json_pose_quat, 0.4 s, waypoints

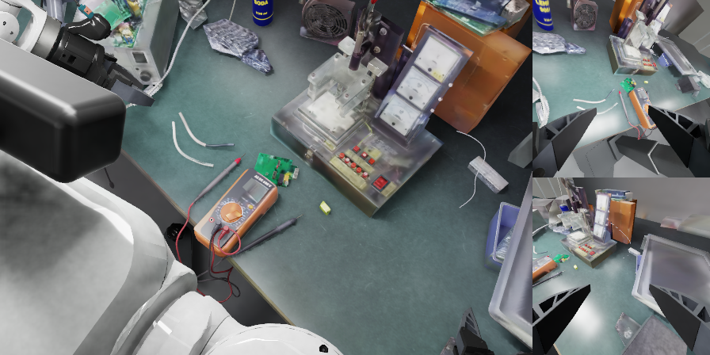R 258 -419 228, 77 29 -57, 36 -93 1, 89. L 336 254 216, 35 -61 -71, -46 -77 44, 90. Camera -3 -201 860, 41 24 -88, 50 -86 0
{"right": {"position": [0.258, -0.419, 0.228], "rotation": [0.079, -0.871, -0.167, -0.456], "gripper": 0.089}, "left": {"position": [0.336, 0.254, 0.216], "rotation": [0.290, 0.908, -0.173, 0.249], "gripper": 0.090}}

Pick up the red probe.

{"left": {"position": [0.338, 0.176, 0.185], "rotation": [0.107, 0.964, -0.145, 0.196], "gripper": 0.049}}
